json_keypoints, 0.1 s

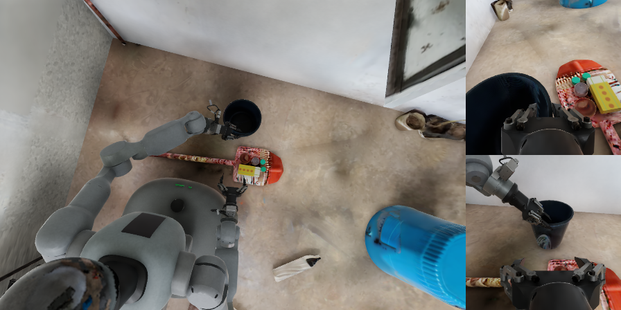R 306 -213 249, 81 13 -58, 16 -99 0, 97. L 519 -197 169, 11 -71 -70, -99 0 -17, 28. Camera 314 -207 1484, 7 2 -100, 25 -97 0
{"right": {"points": [208.8, -228.7, 318.5, 296.2, -155.8, 249.0, 314.9, -270.9, 249.5]}, "left": {"points": [504.7, -111.7, 252.0, 494.8, -196.7, 164.6, 542.2, -196.9, 172.6]}}

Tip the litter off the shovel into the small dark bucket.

{"right": {"points": [215.0, -230.4, 316.1, 299.9, -156.5, 244.5, 321.6, -271.0, 247.0]}, "left": {"points": [503.0, -105.2, 256.4, 487.5, -190.1, 168.1, 544.7, -190.4, 177.4]}}
